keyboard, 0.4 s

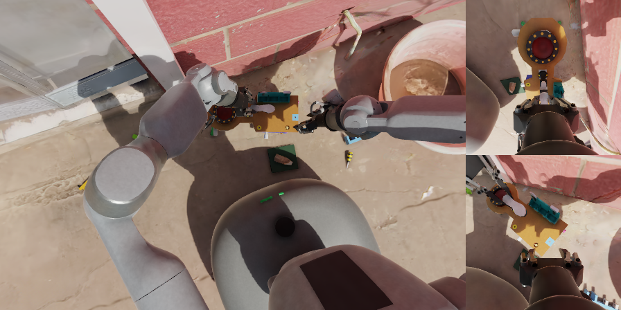R 240 980 172, -27 95 12, 76 14 63, 66. L 76 947 211, 50 86 -1, 3 0 100, 22. Camera 1142, 0 100 5, 100 0 0

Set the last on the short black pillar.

L> a6 f1 s1 x22
